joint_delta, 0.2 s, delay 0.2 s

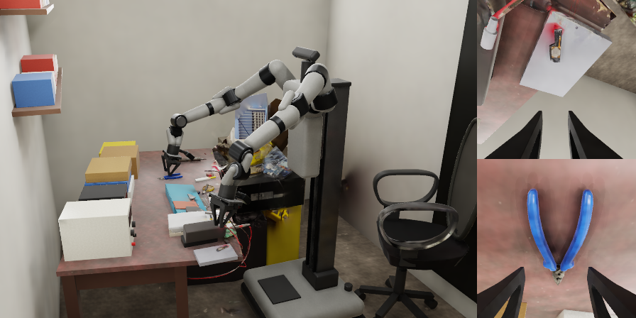R joints -46 31 -39 -59 -116 -60 -8, 550 -280 37, 27 2 -96, -8 100 0, 56. L joints -69 39 -80 -35 -64 -44 -13, 526 435 113, 31 15 -94, -43 90 0, 22. Camera 925 1694 822, -33 -88 -34, -94 35 0

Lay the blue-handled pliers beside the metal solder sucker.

R488466473568474533538501 L500500500500500500500501
